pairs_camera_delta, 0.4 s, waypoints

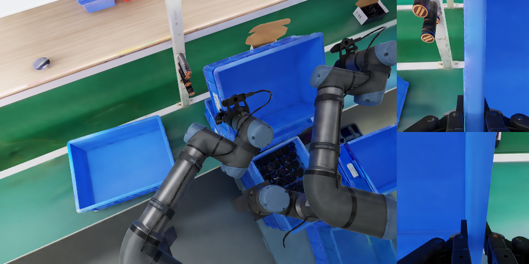R 536 -252 996, -16 -4 99, 92 -37 13, 18. L 106 -88 941, -25 -32 91, 92 -37 13, 18. Camera 1270, 0 -32 -95

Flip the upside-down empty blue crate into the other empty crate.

R: position x=+0 y=-2 z=-4 rotation rx=-14.2 ry=+5.8 rz=-1.9 grip=-17 | L: position x=+0 y=-1 z=-6 rotation rx=-3.0 ry=+1.3 rz=-0.4 grip=-17
